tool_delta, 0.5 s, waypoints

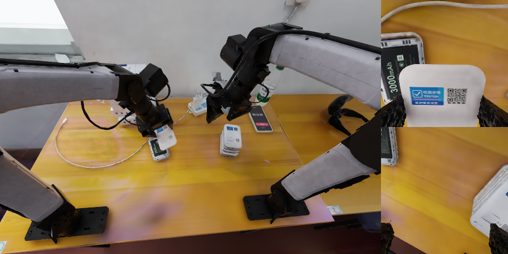R 115 373 336, -29 95 -7, 88 29 38, 85. L -73 454 339, 31 94 13, 88 -34 33, 63. Camera 553, 4 78 62, 100 -6 0

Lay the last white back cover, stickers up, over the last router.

R495527495470493502501 L498463527535499496493
